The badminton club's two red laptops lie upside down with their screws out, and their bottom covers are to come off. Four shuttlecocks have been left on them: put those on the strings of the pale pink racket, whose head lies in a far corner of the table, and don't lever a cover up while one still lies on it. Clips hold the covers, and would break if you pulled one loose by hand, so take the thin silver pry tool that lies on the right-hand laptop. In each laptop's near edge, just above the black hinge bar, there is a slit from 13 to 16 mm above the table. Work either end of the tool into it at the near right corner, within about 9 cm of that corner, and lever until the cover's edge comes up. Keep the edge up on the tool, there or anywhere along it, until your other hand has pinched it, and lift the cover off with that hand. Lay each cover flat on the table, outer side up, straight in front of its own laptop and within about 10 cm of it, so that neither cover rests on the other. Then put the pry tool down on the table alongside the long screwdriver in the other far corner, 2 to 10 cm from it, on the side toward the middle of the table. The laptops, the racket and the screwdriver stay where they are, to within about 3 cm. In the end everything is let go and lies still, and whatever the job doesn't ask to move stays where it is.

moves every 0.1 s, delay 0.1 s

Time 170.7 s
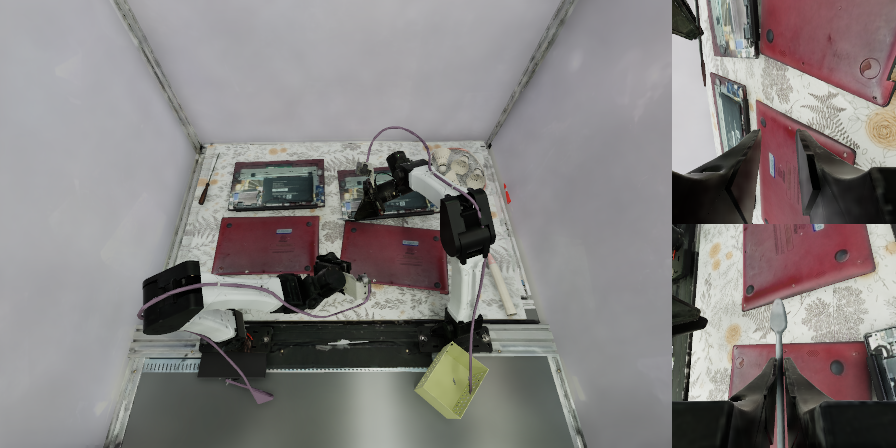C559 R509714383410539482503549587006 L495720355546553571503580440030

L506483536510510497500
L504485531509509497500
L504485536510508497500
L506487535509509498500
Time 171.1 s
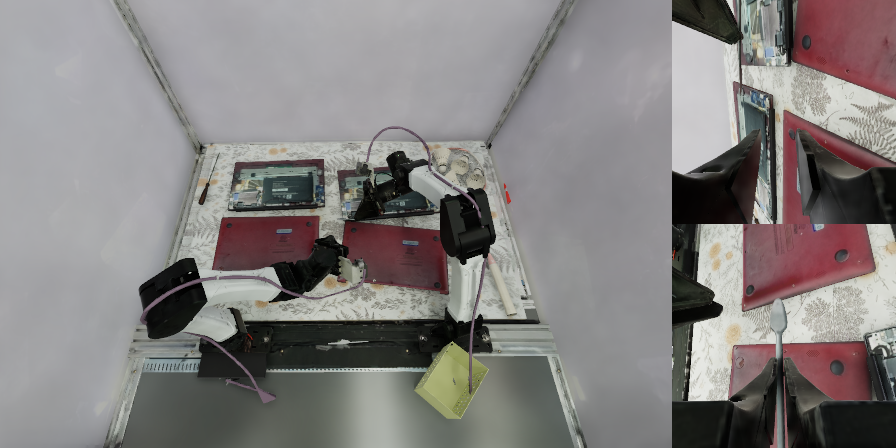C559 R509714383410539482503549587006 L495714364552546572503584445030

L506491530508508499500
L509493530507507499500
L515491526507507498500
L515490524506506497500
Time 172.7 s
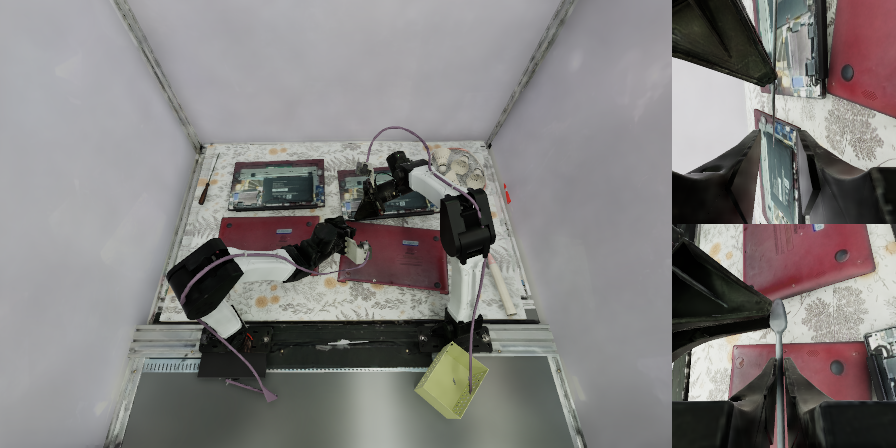C559 R509714383410539482503549587006 L502716379558542570498586450030

L501495509503500498500
L500495509503500498500
L500496508503500498500
L500496507503500499500
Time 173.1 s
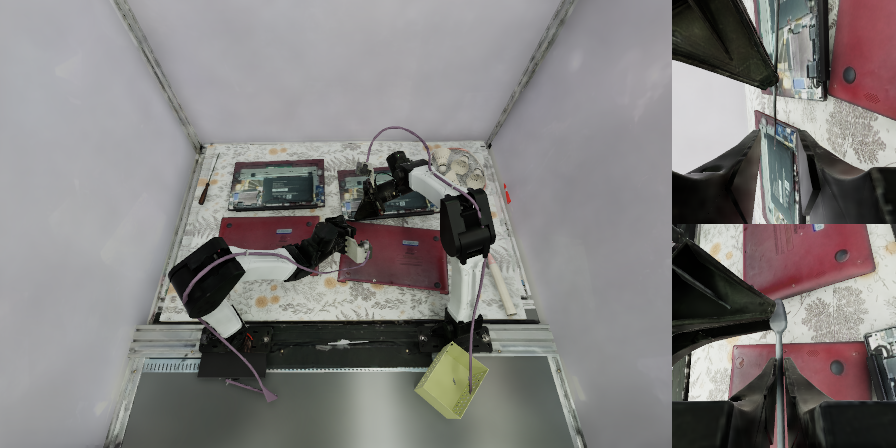C559 R509714383410539482503549587006 L502716381558541570499587451030

L501497504
L502498502
hold
hold
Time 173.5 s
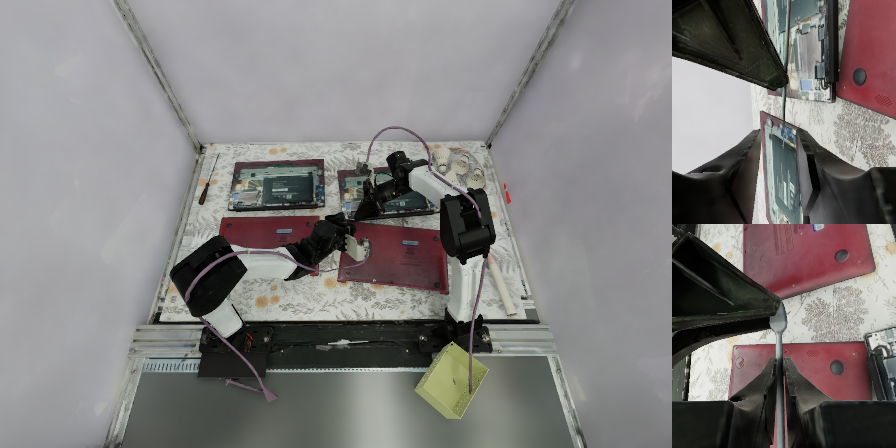C559 R509714383410539482503549587006 L503715382559539571500588453030

hold
hold
L499502499
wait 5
L499503500499500500486
L498505501499500500486
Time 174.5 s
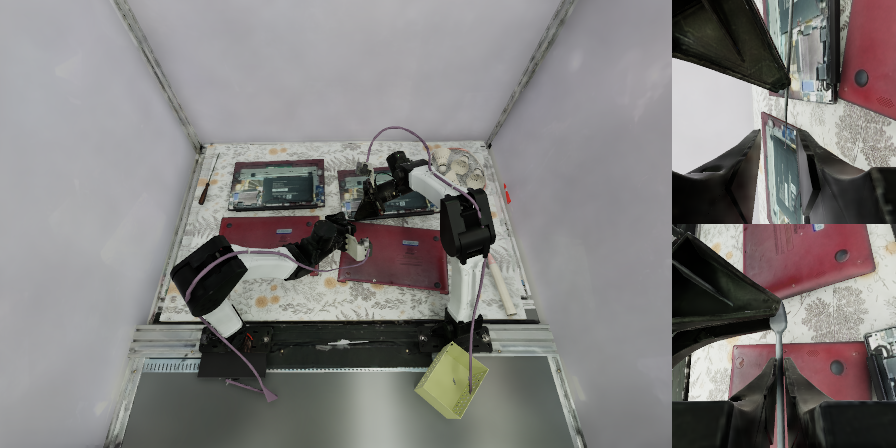C559 R509714383410539482503549587006 L503715382559538571499588453027

L498506501499500500489
L498508501
L499506500500500500484
L499504500500500499484
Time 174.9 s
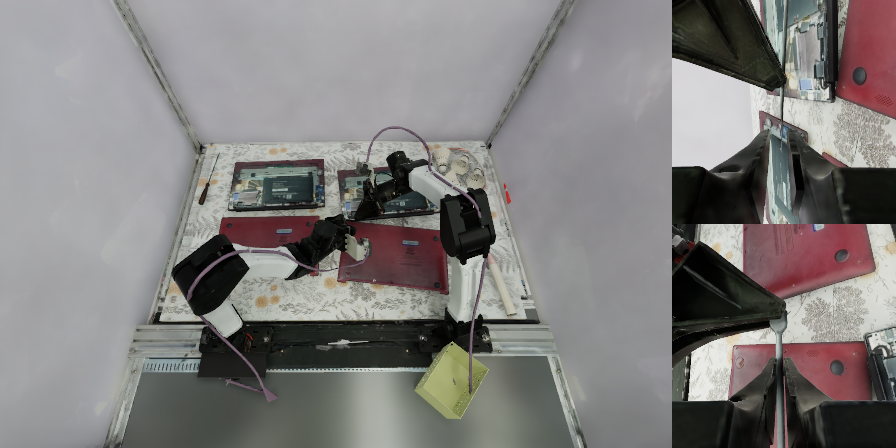C559 R509714383410539482503549587006 L502716383558539571499588452009

L499502499500500499491
hold
hold
hold
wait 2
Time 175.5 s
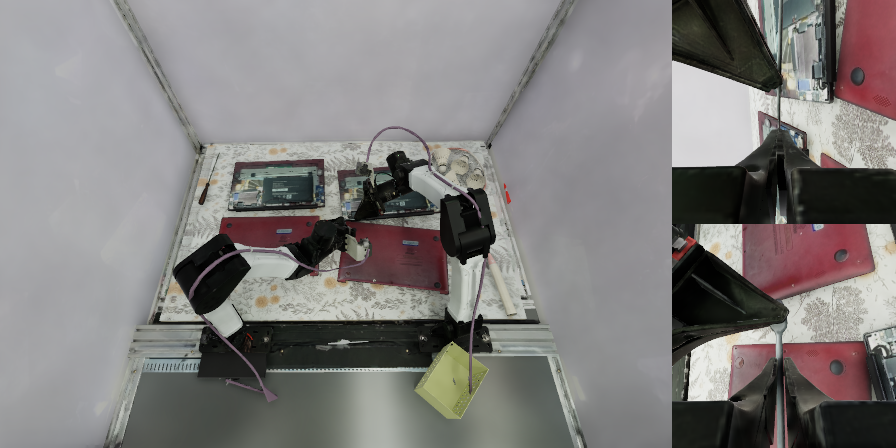C559 R509714383410539482503548587006 L502717383558539571499588452001

hold
hold
hold
hold
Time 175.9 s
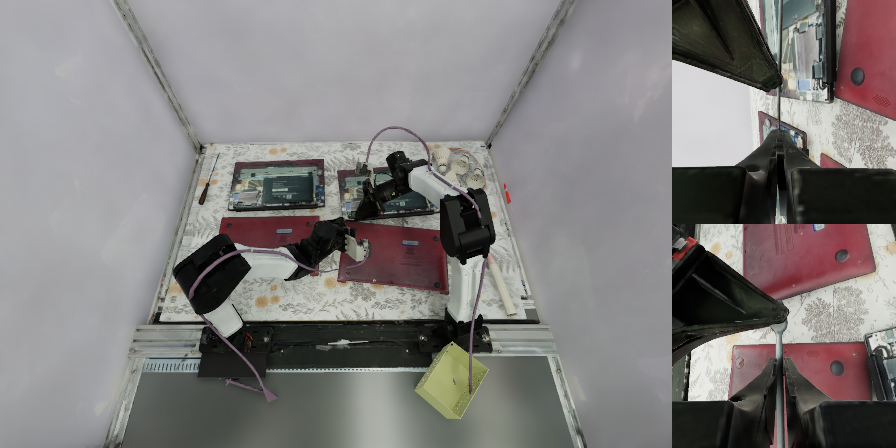C559 R509714383410539482503548587006 L502717382559539571499588452001

R497500500
R494500500
R494500500
R495500500
R495499500
R496499500
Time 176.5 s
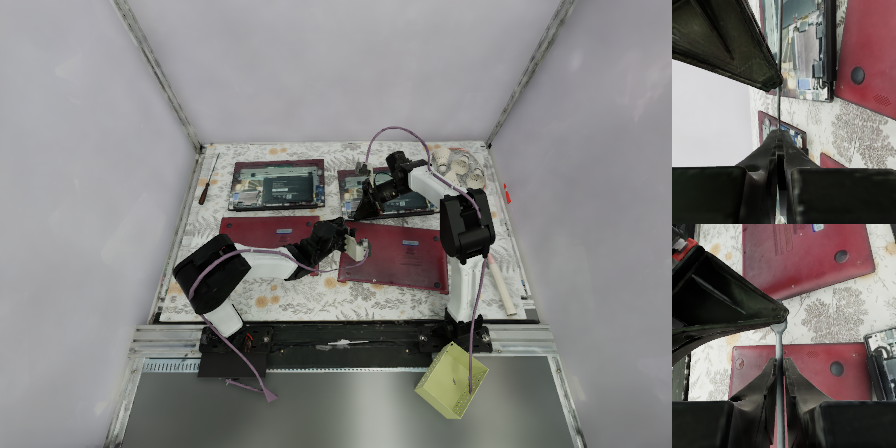C559 R509714383410539482504549587006 L502717383559539571500588452001

R496499500
R496499500
R496499500
R496499500
R497499500
R497499499
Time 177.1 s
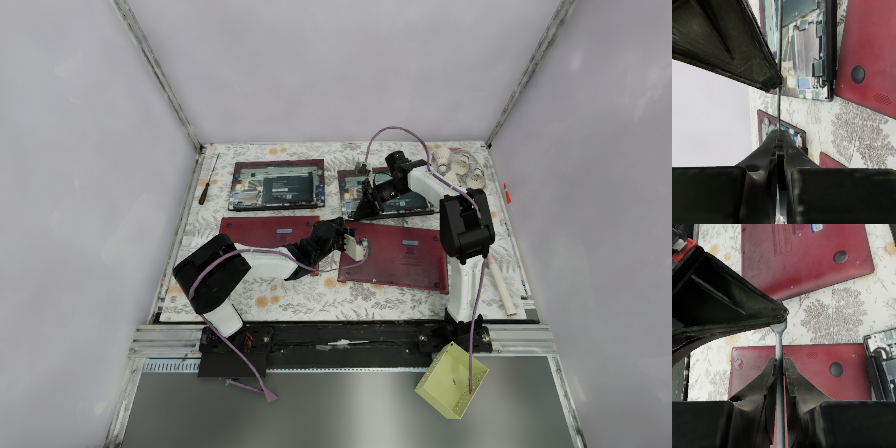C559 R508714384410539482504549587006 L502717383558539572500588452001

R498499499
R498499499
R499499499
R499499498
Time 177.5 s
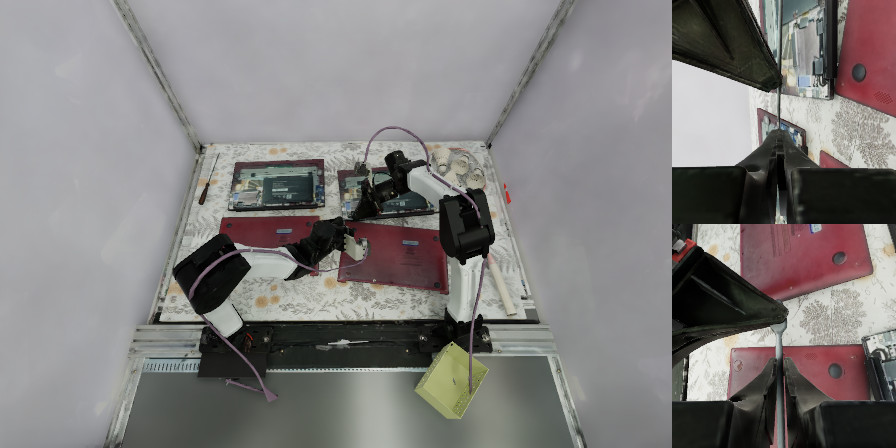C559 R508714384410539483504548587006 L501717383558539572500588452001

R499499499
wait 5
R499499499499499501521
R499499499500499501521
R499499499500499501519
R504501503
R508502506 L498499502
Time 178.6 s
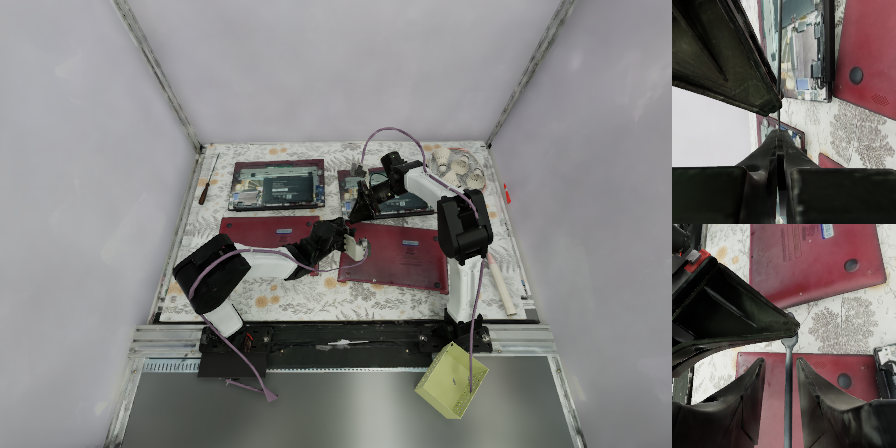C559 R505714382410537479501549587025 L502717383559539571500587452001

R507502506 L498499502
R506502506 L498499502
R505500506 L498499502
R503498505 L499499501
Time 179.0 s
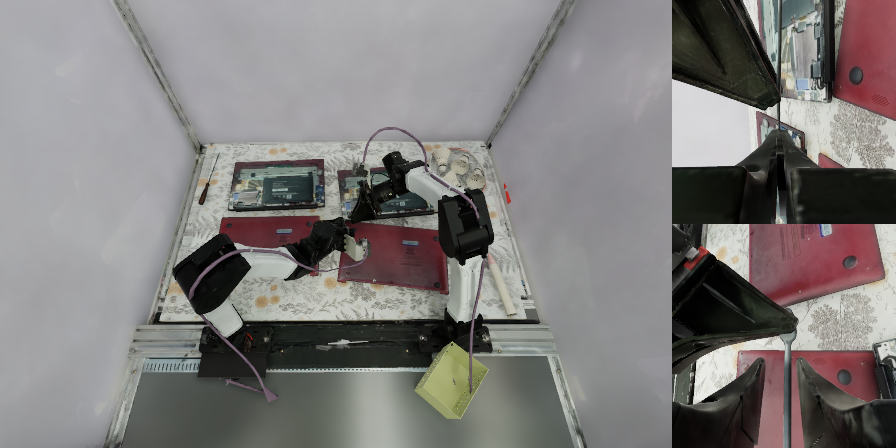C559 R507714382409537480502550586026 L502717383559539571500587452001

R505488510
R508479515
R517477522505505496500 L497499507500498500500
R524486524506509492500 L495498512498496499500
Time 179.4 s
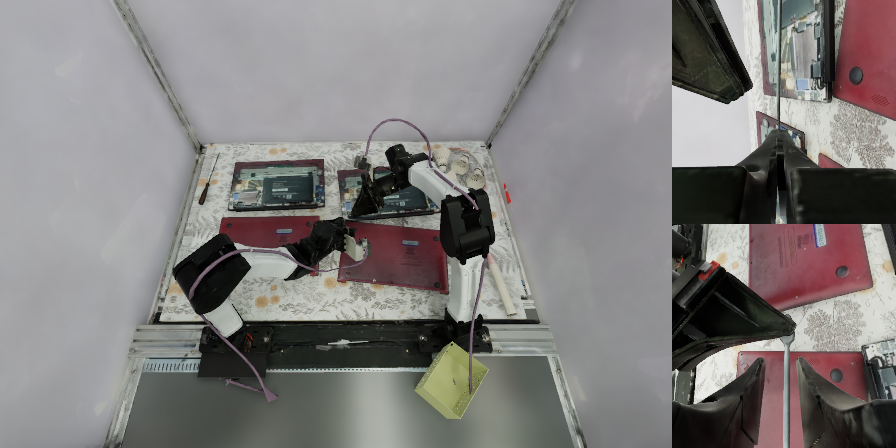C559 R508704387409537484502545590026 L502717383559539571500587452001

R530501522504513487500 L491497522496494498500
R532500525506516485500 L488498530494491497500
R533497526507517484500 L481503538490489497500
R533497527507518485500 L478509539488488497500
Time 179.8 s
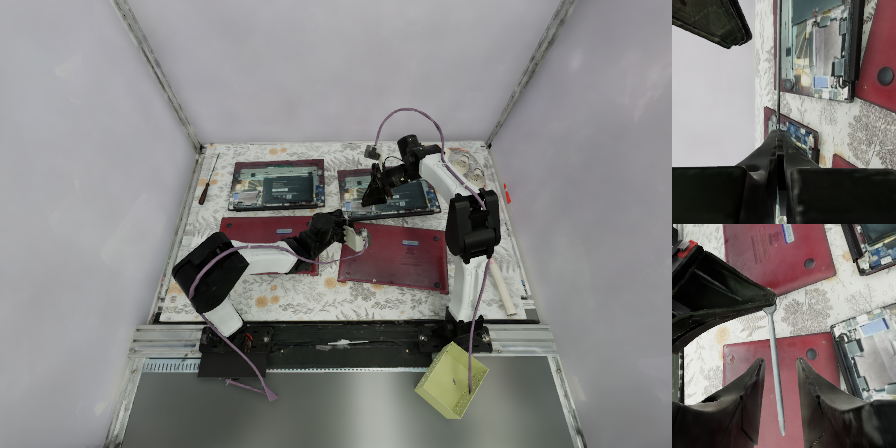C559 R517704394411545496517541590026 L500712391555536575508587452001

R527501522506515487500 L480514530487491498500
R527507522504515487500 L478516528486491498500
R528510521503516487500 L477516528486491497500
R527510519502515488500 L480515526487491497500
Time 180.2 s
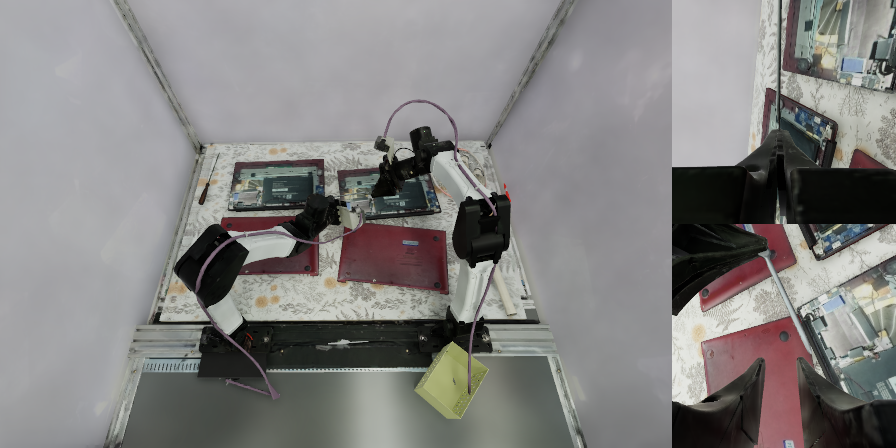C559 R524702399415552508530535589026 L494711401549539578517584448001

R531510520502517488500 L476514527487490496500
R532509521503518488500 L474515526486490496500
R530509519503517489500 L475515524486491496500
R532511519502517488474 L471515525486490496500
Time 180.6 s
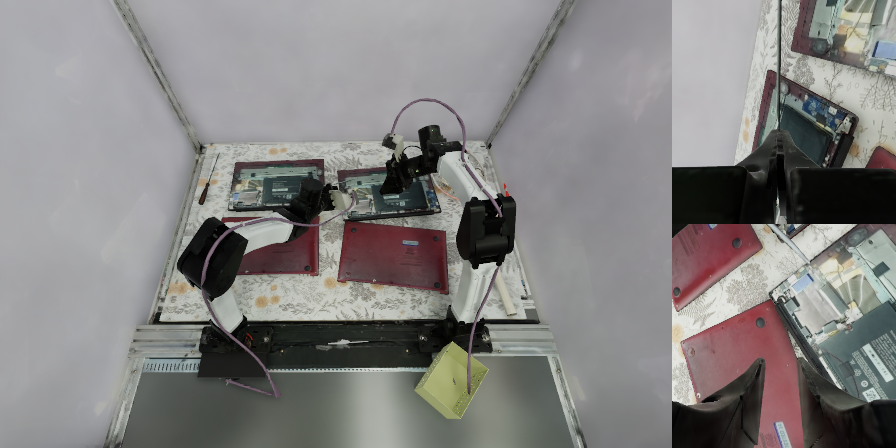C559 R532705404422560520546532583026 L485710412541543580529578444001

R533511520502518488474 L469516524486490495500
R532512519502517489484 L471517520486491495500
R534513517501518489500 L468517521486490495500
R535513517501519489500 L466518520485489494500
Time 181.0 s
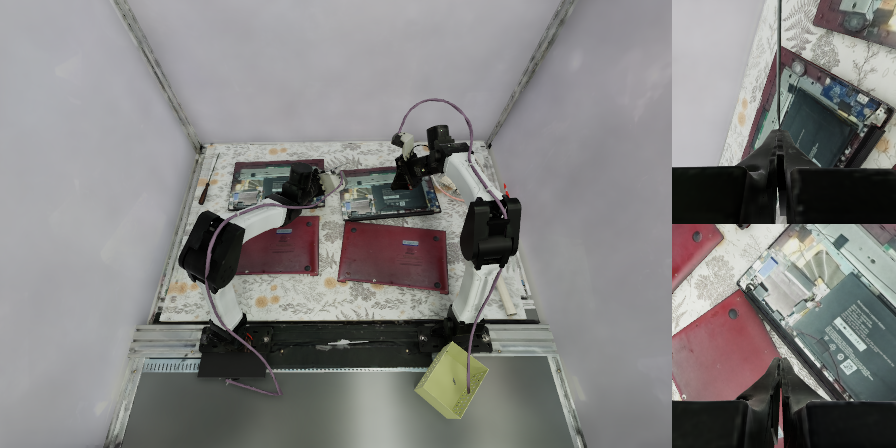C559 R539707407429565528557529577000 L477710420535547581538572442001

R534512517501518489500 L469517518486490494500
R535513516501519489500 L465518517486489493500
R537514516501520489500 L463519516485489493500
R536515514501519489500 L465520514486490493500
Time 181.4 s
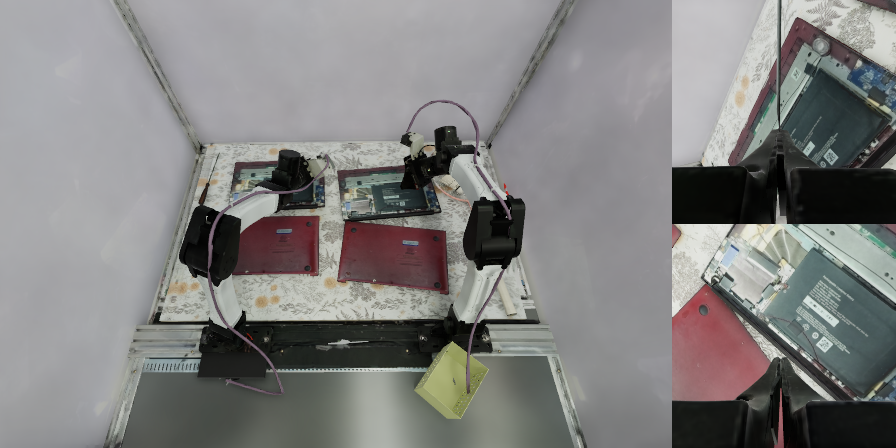C559 R549711410440571537571525566000 L465710428527552581551564442001

R538515513501520489500 L462520514485489493500
R539515513501520489500 L461521511485488492500
R538514512501519489500 L463521509485489492500
R539515512500520489500 L460521508485488491500
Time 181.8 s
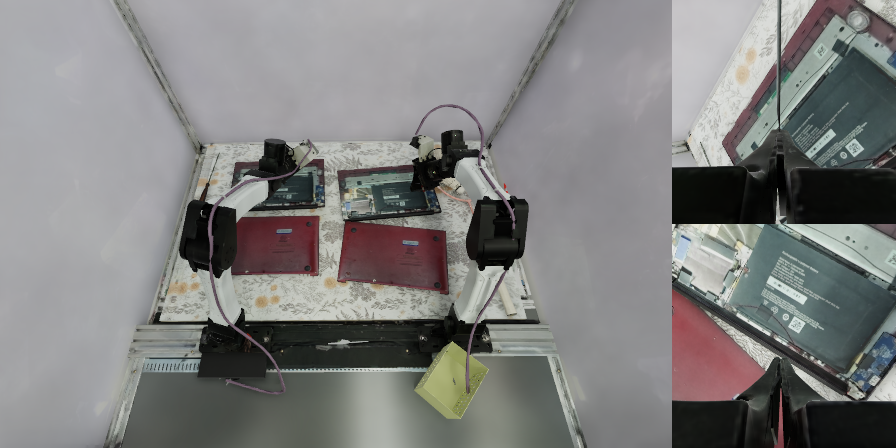C559 R558716412451577542581522554000 L452711434520556580562556445001

R539515511500520489500 L459522506485488491500
R539517509500520489500 L460522505485488491500
R540519506499520489500 L458524502485488490500
R541520505499521489500 L458524500485488490500
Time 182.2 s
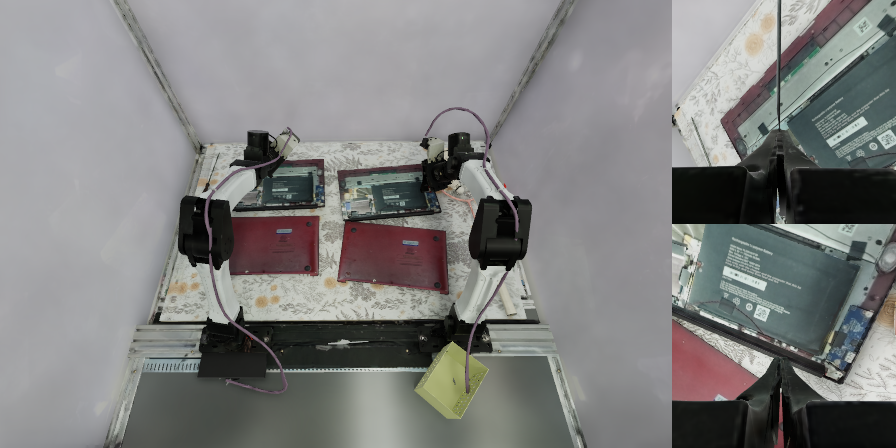C559 R567720413463581546590517541000 L439712439514561578573546450001

R540519505499520490500 L459524498485488490500
R541520505499521489500 L458524497486487489500
R542520504499521489500 L458524495486487488500
R541522502499520489500 L460525493486487488500
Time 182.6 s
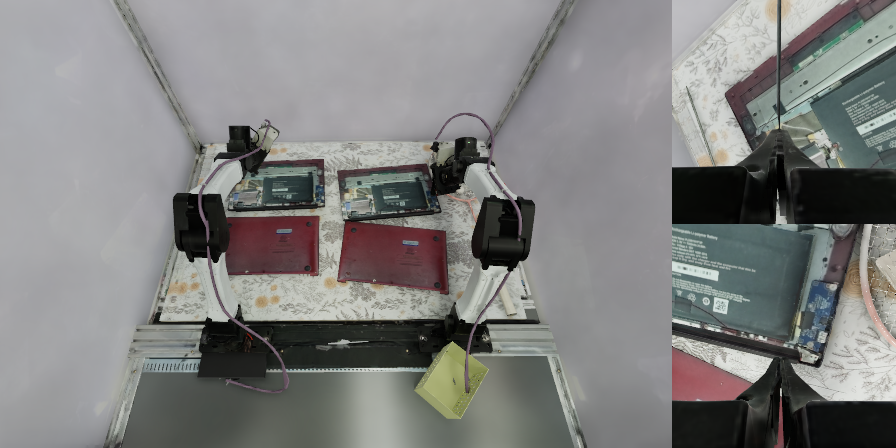C559 R577724412476584549596512526000 L425715441508566574583536458001

R541524500499521489500 L459525492485487488500
R542524498498521489500 L459525490486487487500
R541523498498521489500 L462525489486487487500
R532517501499516491500 L461526485486487487500
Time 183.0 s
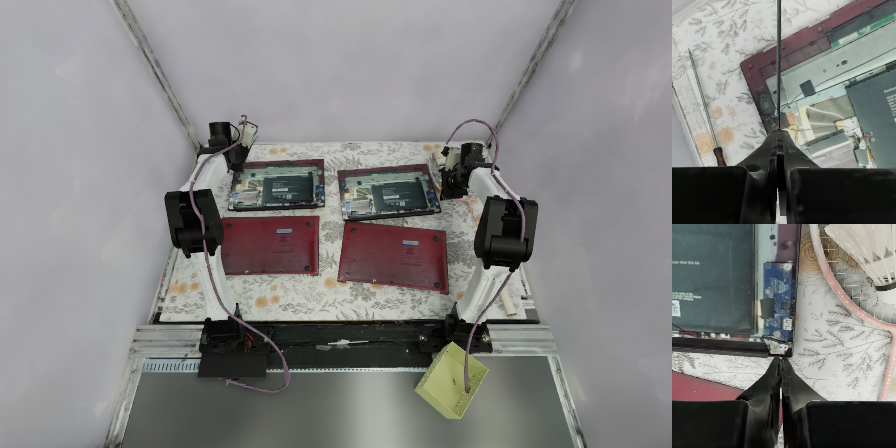C559 R585728411487586549599508513000 L412717441504571571591527468001

R522515502500512492500 L462525484486487487500
R514513503500508494500 L466524483487488487500
R510513502500506495500 L478522485489491489500
R509512502500505495500 L484521485490493490500
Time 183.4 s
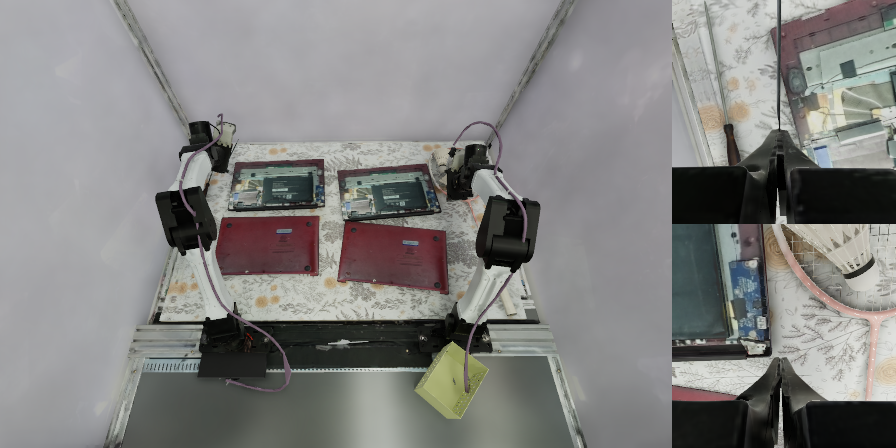C559 R589729411493587550600505505000 L397720439500576565597516481001

R509512502500505495500 L489520486490494490500
R508511501499504496500 L489518487491495490500
R506508502499503497500 L488517488492495491500
R504506501 L488517486492495492500
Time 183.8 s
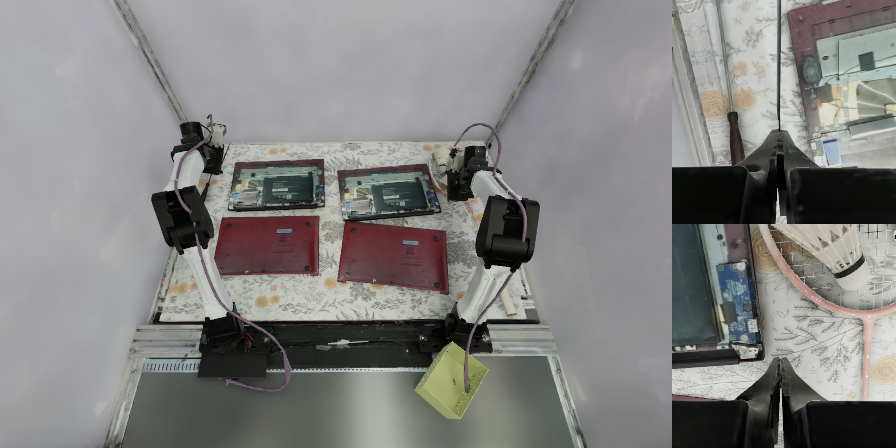C559 R591732411498587550600501501000 L393722437501578563599510486001

R501503500 L491516488493496493500
L494516489493497493500
L495515490493497493500
L494516490493497493500
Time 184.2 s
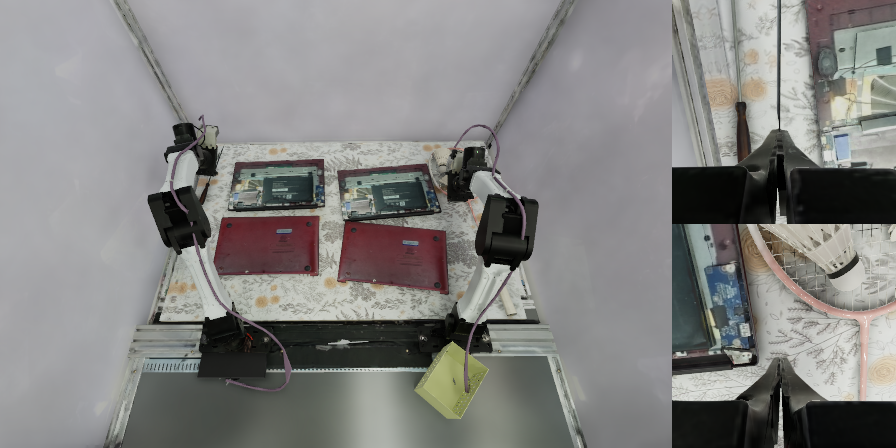C559 R592733411500587549600500500000 L389722436500579561599507491001

L495516490494498494500
L498515490494499494500
L501515491494499495500
L503514491494500495500
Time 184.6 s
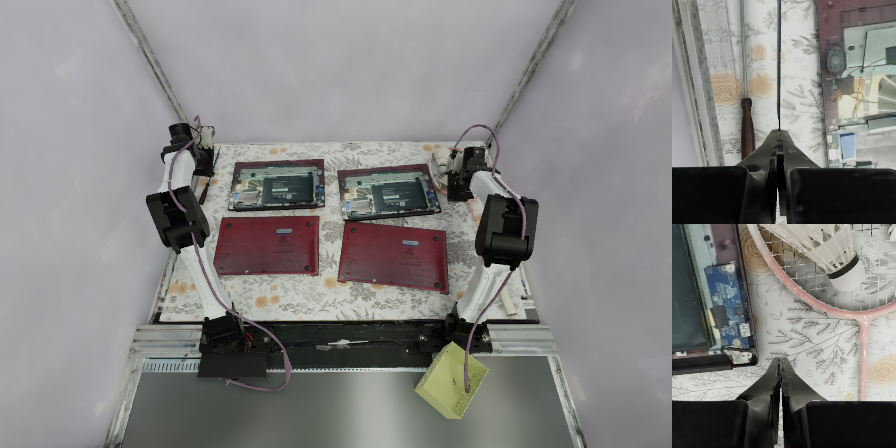C559 R592733411500587549600500500000 L387723435500580560600505493001

L503514492495500496500
L503513493495500496500
L502512493496500496500
L501509495497500497500
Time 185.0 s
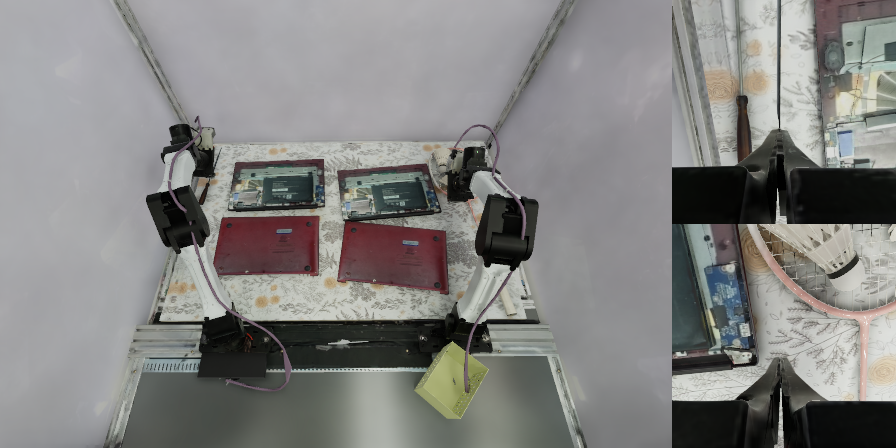C559 R592733411500587549600500500000 L388725434502581558600503493001

L500504497
hold
hold
hold
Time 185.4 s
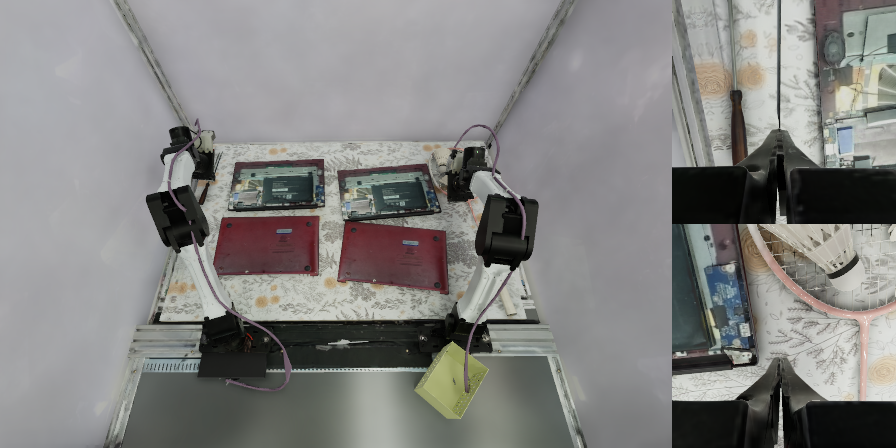C559 R592733411500587549600500500000 L388727433503582557600501493001

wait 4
R499506501 L500506500
R497514502 L500512500
R496521502 L500521500
R495527502 L500527501
R493527503 L499528503
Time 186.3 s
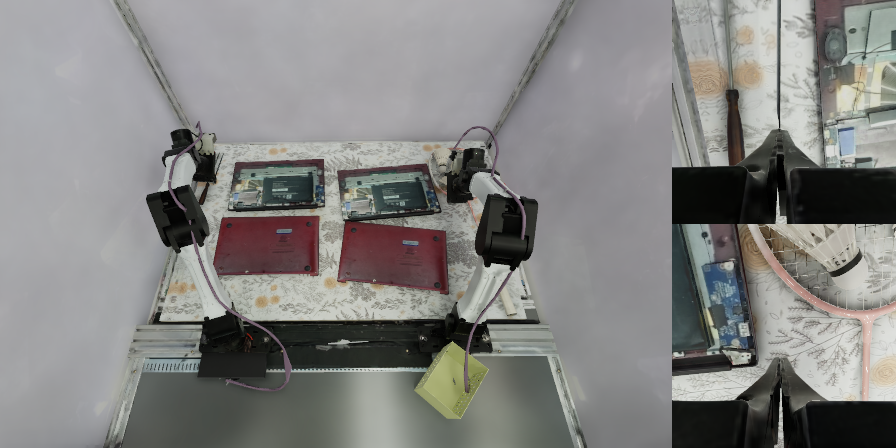C559 R592736411500587549600500500000 L388731432504583556600500493001

R493524504 L499528504
R492516505 L499526504
R491511505 L499523504
R490508503 L499518504
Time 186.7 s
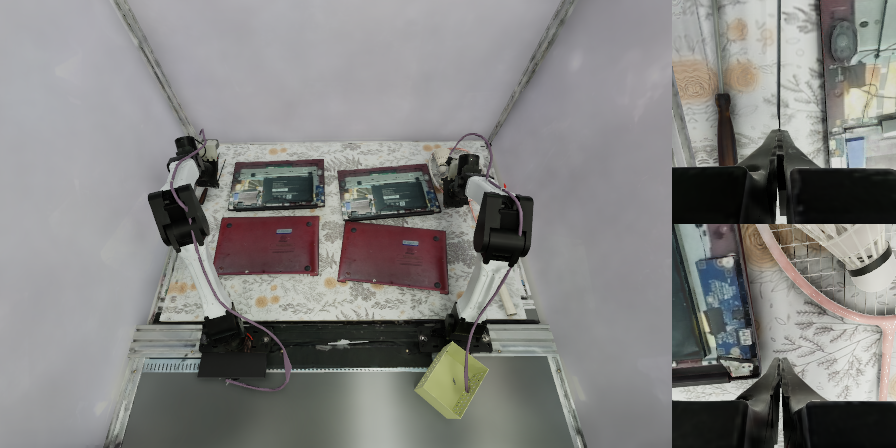C559 R590740411499588548600501501000 L388736433504583556600500493001

R489508501 L499515504
R489507500 L499513502
R490506499 L500512501
R490504499 L500510500
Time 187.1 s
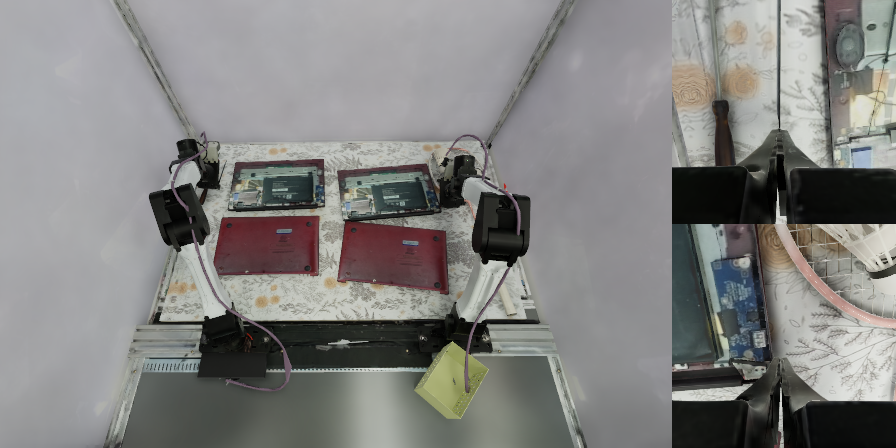C559 R588741411499587549600500501000 L388739434503582557600501493001

R488504498 L500509500
R486503497 L500509500499500500514
R483503496 L500509499499500500510
R480502495 L500508499499500500518
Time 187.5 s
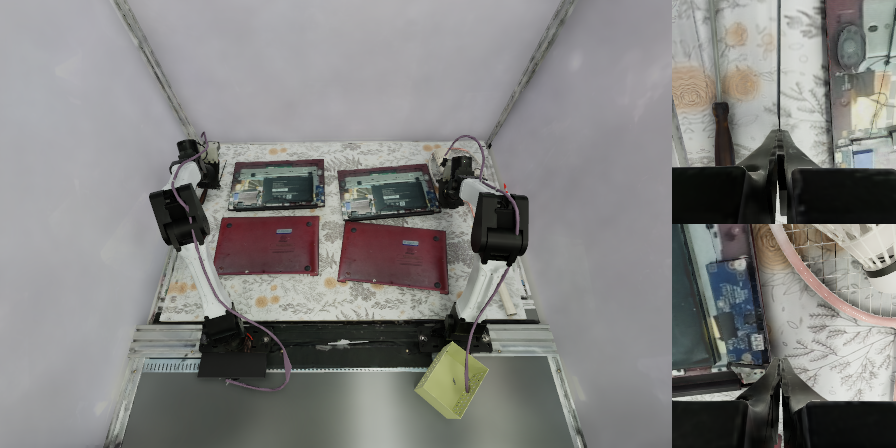C559 R588742411503587549600497499000 L388740434503582557600501493012

R477502494500499503500 L500505499499500500508
R474502493500499504500 L500502500500500500521
R471501493500498505500 L500500500500500500515
R469502492499498506500 L500496500500500500511
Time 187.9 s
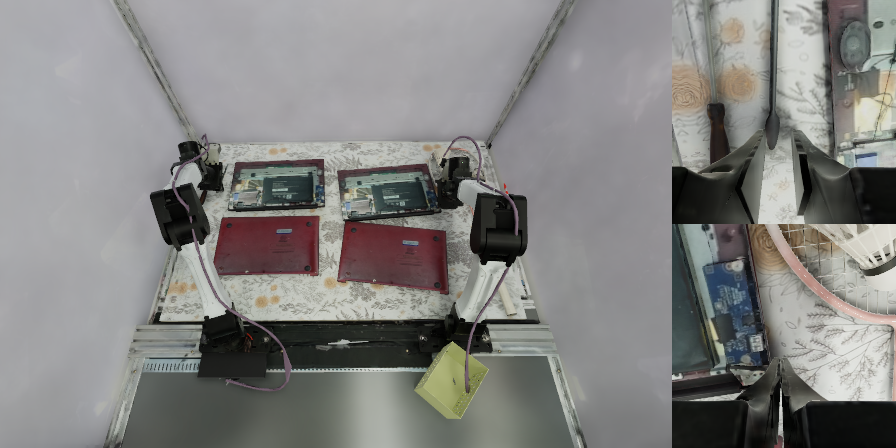C559 R588742411507586550600494497000 L388741434503582557600501493028

R468502491499497507500 L500494499
R468502491499497508500 L500485498
R468502491498496509500 L500476497
R468502491498496509500 L500467495
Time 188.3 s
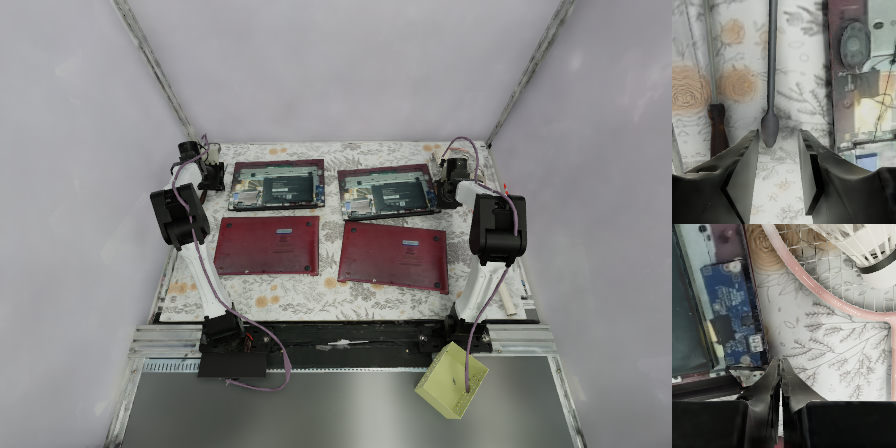C559 R588742411510585551600491496000 L388742433504583556600500493034

R468502491498495509500 L500459496
R467502491498495509500 L499454497
R467502491498495510500 L499452498503500501500
R468502492497495510500 L498454499504500502500
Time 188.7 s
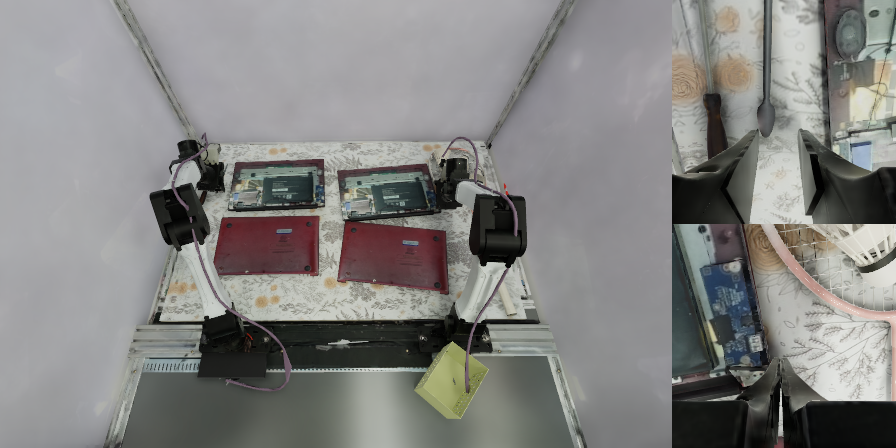C559 R587741410510585551599491495000 L389739431505585553600499493034

R471503493497495510500 L498454500505500502500
R474504494497495509500 L498456500505500502500
R475504494497495509500 L497456500505500502500
R475504494497495509500 L497456500505500502500
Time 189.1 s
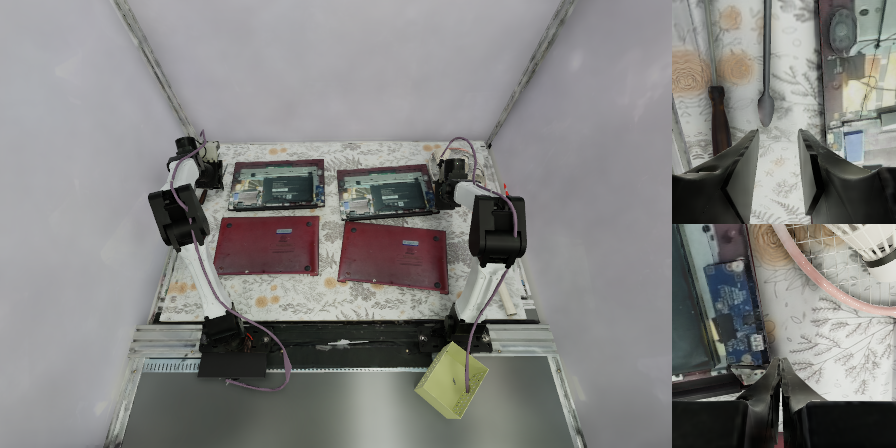C559 R587741410510585551600491495000 L389736431505585553600499493034

R475504494497495509500 L497455500505500502500
R475504494497495509500 L497455500505500502500
R475504494497495509500 L497457501505500502500
R475504495497495509500 L497461501505500502500
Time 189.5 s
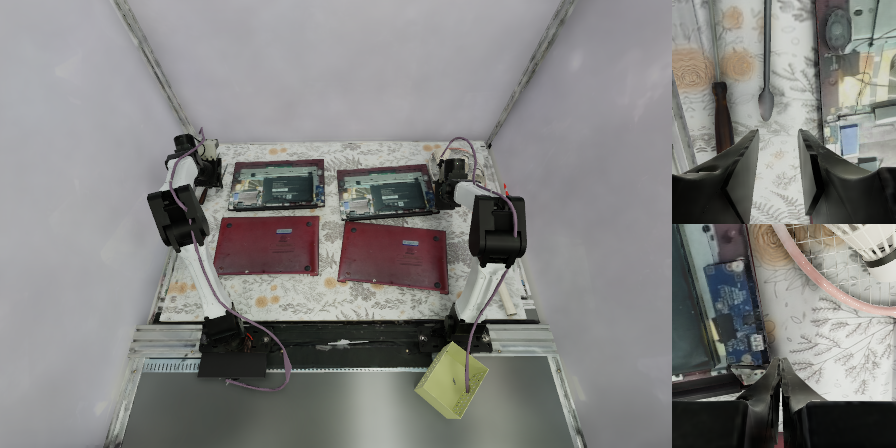C559 R587741410510585551600491495000 L389733431505585553600499493034

R475504494497495509500 L497464501505500502500
R475504495498495509500 L497466500505500502500
R475504495497495509500 L497465501505500502500
R475504495497495509500 L497465501505500502500
